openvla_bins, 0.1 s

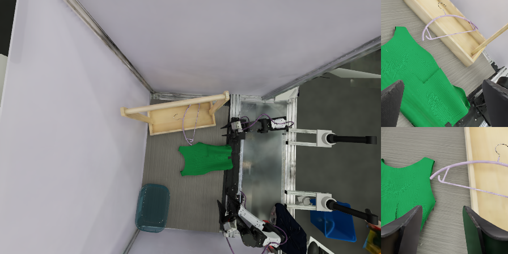R 216 32 933, -96 18 21, -14 -98 16, 46. L 199 435 841, -66 -73 19, 59 -66 -47, 81. Camera 1258, 0 -6 -100

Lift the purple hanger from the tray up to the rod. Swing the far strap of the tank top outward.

121 126 131 138 129 127 128 119 126 133 124 134 125 229
